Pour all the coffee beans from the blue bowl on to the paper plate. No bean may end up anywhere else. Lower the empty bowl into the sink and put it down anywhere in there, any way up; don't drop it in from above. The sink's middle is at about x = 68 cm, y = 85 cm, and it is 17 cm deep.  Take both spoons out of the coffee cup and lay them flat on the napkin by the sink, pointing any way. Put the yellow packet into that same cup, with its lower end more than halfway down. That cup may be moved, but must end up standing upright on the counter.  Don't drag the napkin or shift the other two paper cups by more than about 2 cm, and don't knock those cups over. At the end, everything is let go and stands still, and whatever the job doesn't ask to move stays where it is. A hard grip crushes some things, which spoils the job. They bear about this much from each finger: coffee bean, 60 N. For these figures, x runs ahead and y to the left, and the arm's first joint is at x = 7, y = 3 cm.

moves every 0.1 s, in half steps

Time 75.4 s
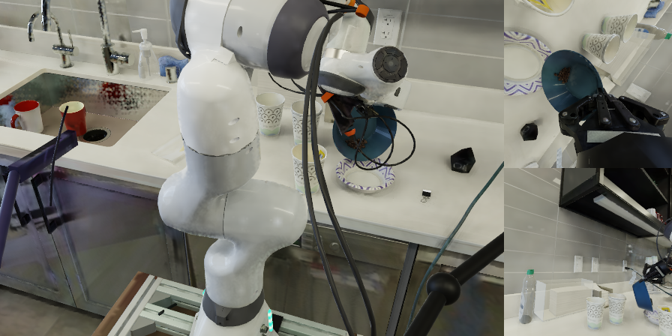C535 R561650532501563578459429557005e495553408

R485486456525496505495
R485486456525496505495
R485488456525498505495
R483488456525498505495
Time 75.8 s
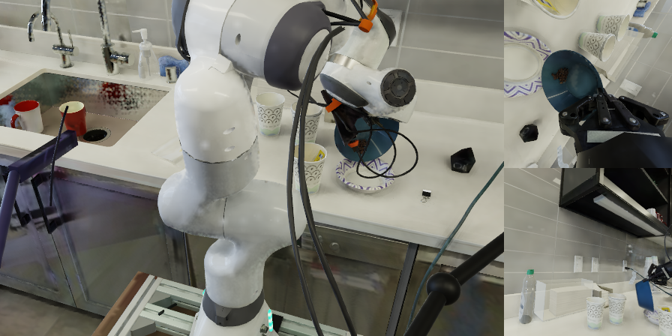C535 R563648528500553585460422549005e495554403

R483490456525498505495
R485490456525498505495
R485492464519498502495
R485492466517498503495
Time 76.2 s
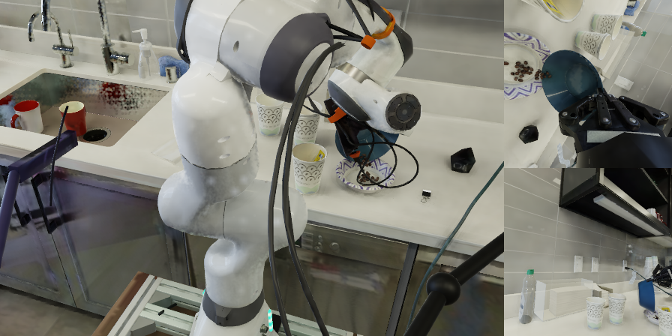C535 R563647524499544590461417540005e496554399

R484492469515498503495
R484494469515498505495
R485496466517498505495
R487496466517498505495
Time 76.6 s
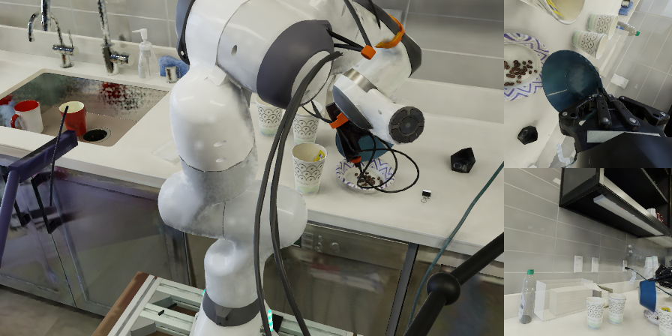C535 R563647521498538592462414535005e496555397

R487498466517498505495
R486498470515500503495
R483498477511500502495
R480498483507500503495
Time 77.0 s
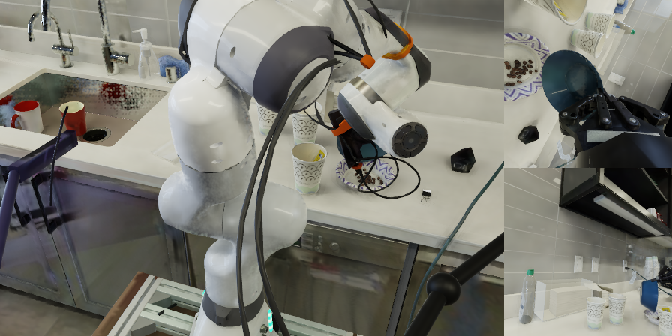C535 R564647519498533594463412530005e496555396

R481498485
R481498487
R481498487
R484498489
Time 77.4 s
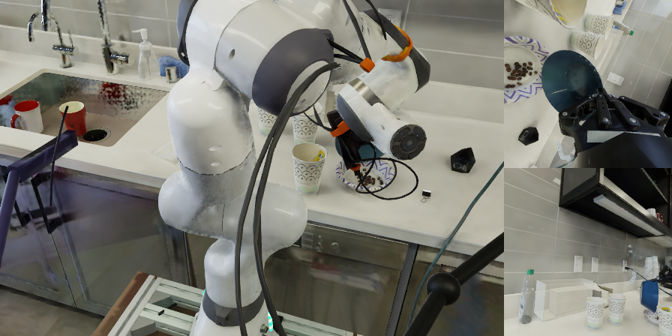C535 R563647518497533594463412529005e496555394

R488498490
R495498495
hold
hold
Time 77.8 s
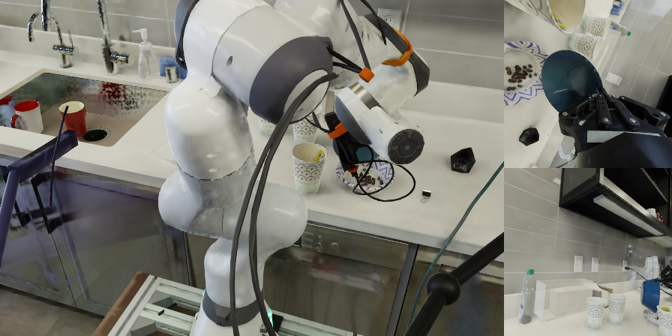C535 R561646517497531595464411528005e495556392

R501502504
R501504504
R501504504
R501504504
R501504504
R502504502
R502504502
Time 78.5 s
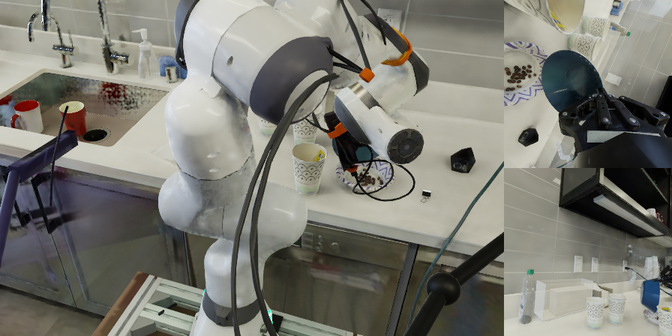C535 R561646517497531595464411528005e495556392

R504504501
R504504501
R504502501
R504500501
hold
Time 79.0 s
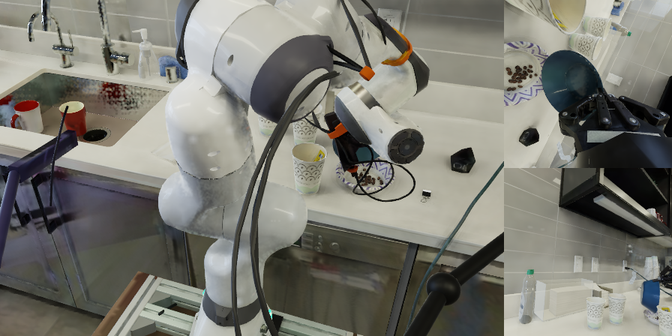C535 R561646517497531595464411528005e495556392

hold
hold
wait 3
R497482505
R496464509500498498495
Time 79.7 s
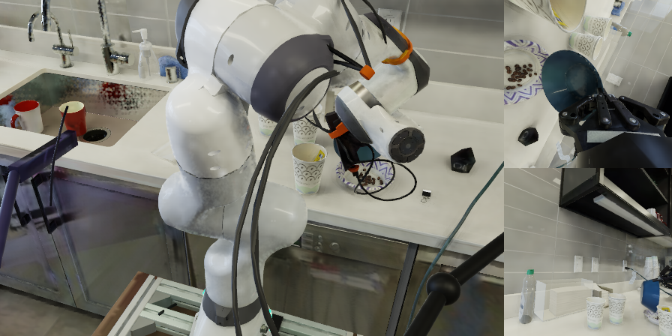C535 R562646518497532595463412528005e495556392

R472430526498496492495
R448400537497496486495
R424404541494494481495
R411420537489492476495
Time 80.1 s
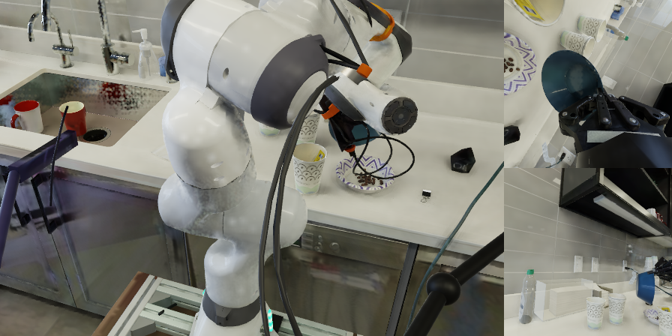C535 R555635524495535594455416529005e492556388

R416444528489494476495
R419470522481492473495
R418488518474488470495
R416500516467486468495
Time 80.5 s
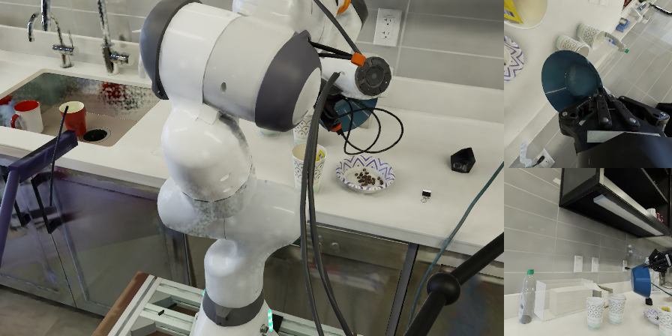C535 R543629530495544589440427533005e489557385

R416504516467484468495
R418508516467484468495
R421512513467482468495
R429518512465482468495
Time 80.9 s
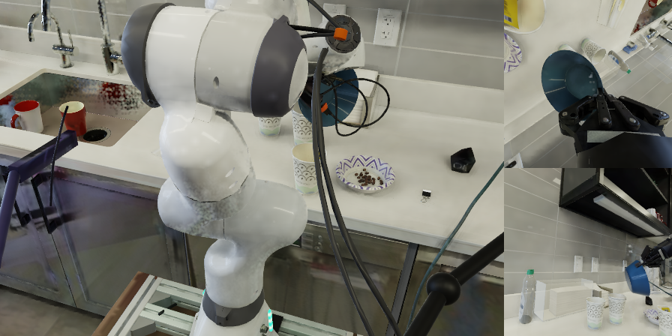C535 R529629535494559580424445535005e484557387

R433522511464482470495
R433528513464480472495
R434528517463476475495
R437524520463474477495
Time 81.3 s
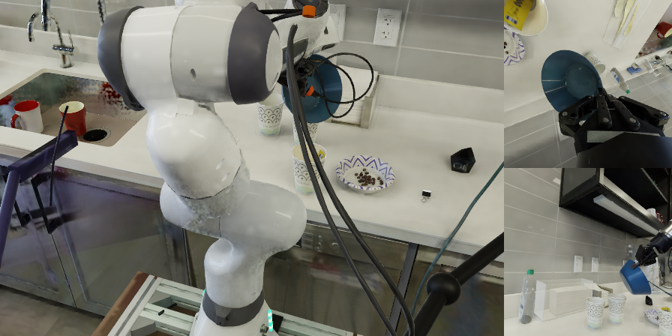C535 R517631537495573568412465532005e477556390

R437522524463474477495
R438520526463472479495
R436520529461472479495
R435520531462470481495
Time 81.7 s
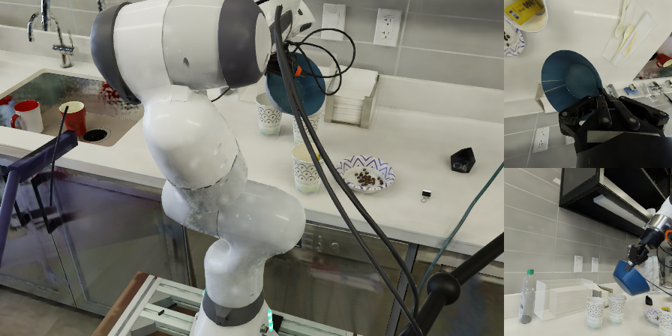C535 R505633541496585553404482521005e475555396

R435518533462470483495
R435518533462468485495
R435518535461466487495
R430518538465464488495
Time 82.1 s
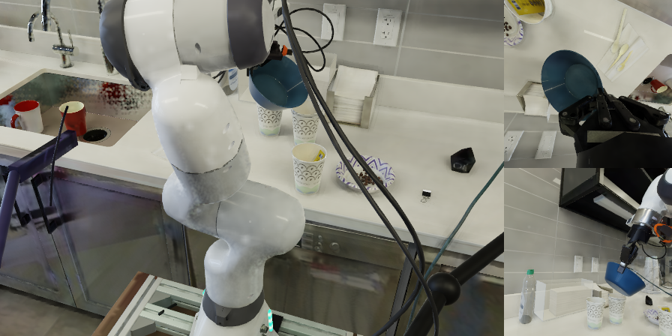C535 R494635545496593537400494505005e476554405

R426518541468462490495
R420518542476460490495
R415518543484458489495
R431514534490464492495
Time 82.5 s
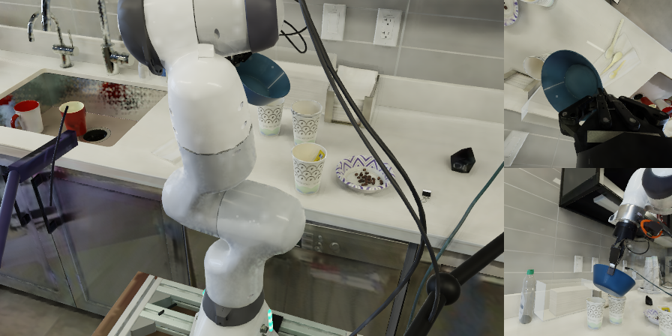C535 R482637550496596527401500486005e479553415

R428514530493462493495
R428514528495460493495
R439510524495466493495
R432512525497464493495
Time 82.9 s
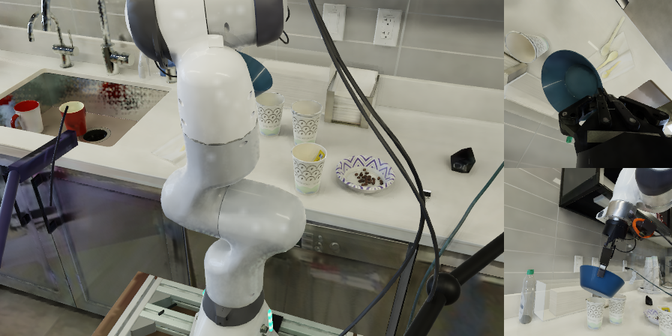C535 R472638554496597525405504471005e481554420

R426512529496460491495
R437512524497464493495
R430514528497462493495
R427516532498460492495
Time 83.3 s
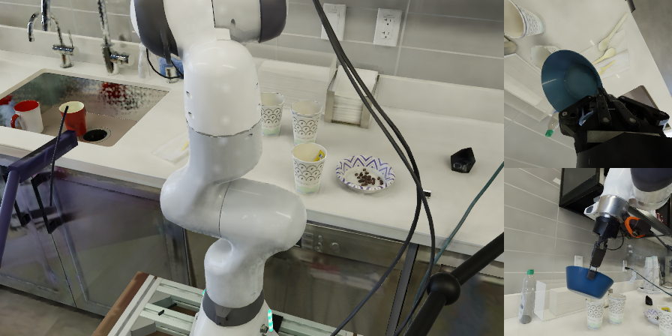C535 R461639558496597525413509452005e482554425

R438514528497466494495
R431516532499464494495
R427516534498460492495
R439514530498464492495
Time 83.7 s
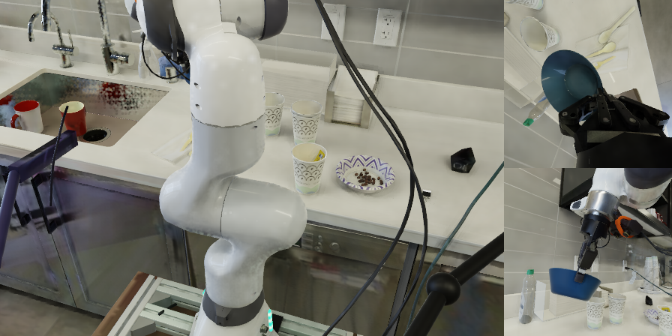C535 R451641562496597525423513437005e482556432

R429518532498462492495
R425520535498460492495
R436518529497466494495
R431522532497464494495
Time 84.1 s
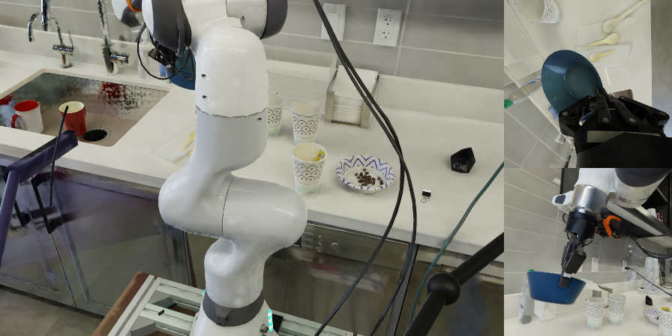C535 R440643566496597526436517425005e483558439

R427524534497460493495
R438522528497464493495
R430526530497462493495
R427528532496460491495
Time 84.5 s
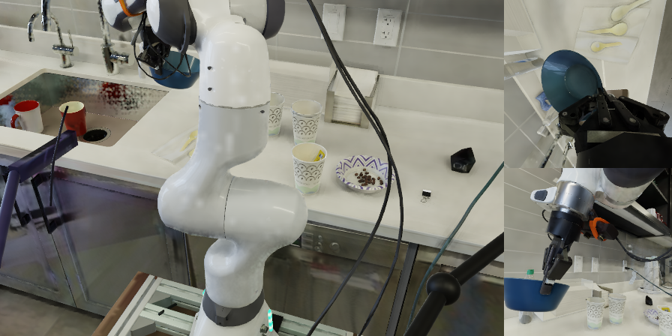C535 R430646571496597526452521415005e482561447

R438524526497466493495
R430528530497464493495
R429532532497460493495e498548576
R440528528497466493495e498544565
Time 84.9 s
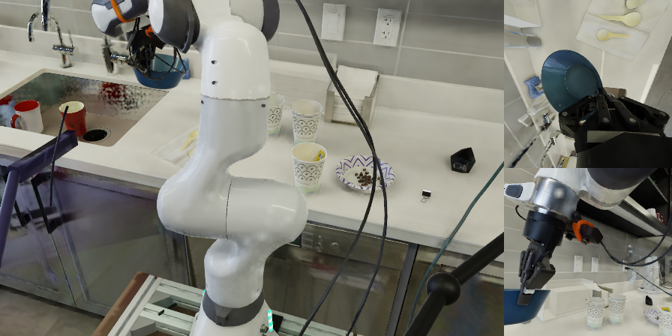C535 R421649574497597526467523409005e481565454

R434534529495462493495
R431538534497460493495
R440532528497466493495
R432536529497466493495
